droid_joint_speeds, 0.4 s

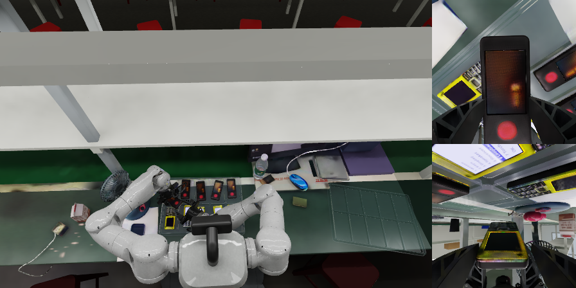R joints -31 -74 -37 -98 -116 20 47, 324 174 102, 58 74 -34, -79 62 1, 61. L joints 38 -34 -20 -98 -168 1 80, 354 208 96, -12 -15 -98, 77 -63 0, 55. Camera -135 3 1391, 55 -4 -83, -6 -100 1

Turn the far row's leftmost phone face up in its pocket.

[0.00, -0.01, 0.00, 0.00, 0.00, 0.00, 0.01, 0.51, 0.00, 0.00, 0.00, 0.00, 0.00, 0.00, 0.00, 0.49]
